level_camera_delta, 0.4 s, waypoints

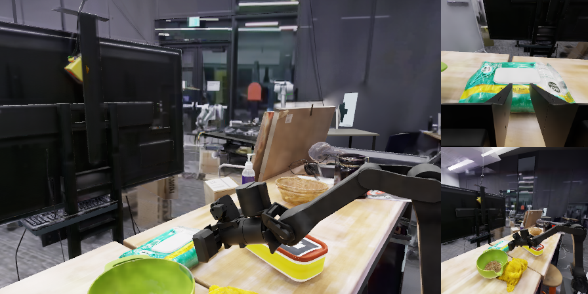R -46 346 691, -79 33 52, 55 0 83, 23. Camera 432, 0 18 98, 100 -1 0

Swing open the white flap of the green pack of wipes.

R490508506502497503501
